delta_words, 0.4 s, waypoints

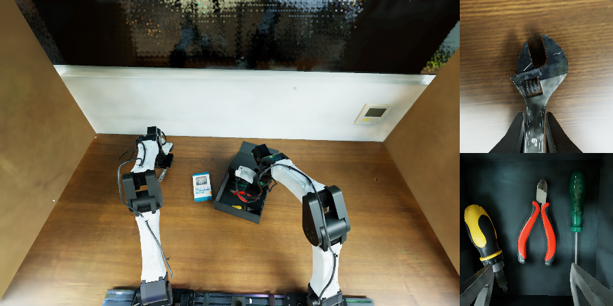R 96 818 449, -32 95 8, 36 4 93, 63. L -296 874 606, 3 98 20, 99 -1 -13, 16. Camera 901, 1 78 62, 100 -2 0

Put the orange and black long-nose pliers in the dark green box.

R right 48 up 38 near 10 tipaway 2 cw 13 open 1 L right 49 up 73 near 16 tipaway 4 cw 16 close 16
